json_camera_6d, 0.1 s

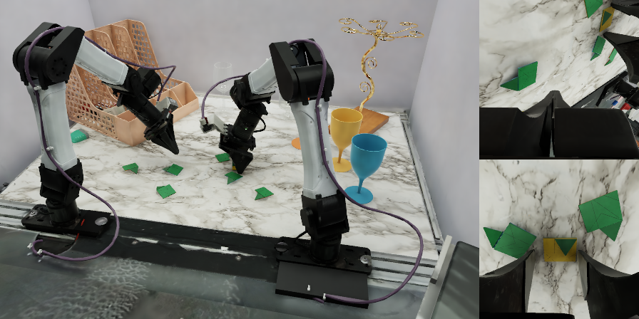R -3 9 1180, -42 75 51, -2 -56 83, 52. L -182 -31 1147, 64 65 42, 77 -49 -41, 0. Camera 687, 0 -83 -56
{"right": {"position": [-0.003, 0.009, 1.180], "rotation": [-0.908, -0.336, -0.248, -0.017, -0.564, 0.826], "gripper": 0.052}, "left": {"position": [-0.182, -0.031, 1.147], "rotation": [0.057, -0.581, 0.812, 0.769, -0.493, -0.407], "gripper": 0.000}}

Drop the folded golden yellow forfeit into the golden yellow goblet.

{"right": {"position": [-0.004, 0.010, 1.187], "rotation": [-0.908, -0.335, -0.253, -0.020, -0.568, 0.823], "gripper": 0.051}, "left": {"position": [-0.181, -0.031, 1.147], "rotation": [0.057, -0.581, 0.812, 0.769, -0.493, -0.407], "gripper": 0.000}}
